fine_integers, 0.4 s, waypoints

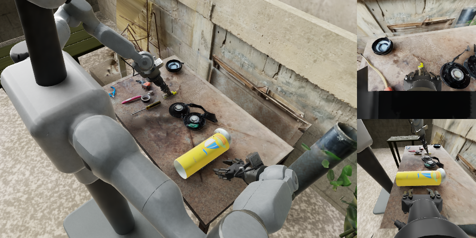R 377 -312 82, 6 71 -71, 100 -8 0, 59. L 553 216 14, 46 -11 -88, -24 -97 0, 22. Camera -75 -571 926, 44 50 -75, 75 -66 0
37668,-31176,8230,-18402,-16938,-7648,5908,55342,21602,1366,29678,-3655,7473,2196

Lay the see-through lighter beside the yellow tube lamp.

37644,-31163,8204,-18422,-16920,-7658,5973,55323,21603,3366,29685,-3663,7449,0
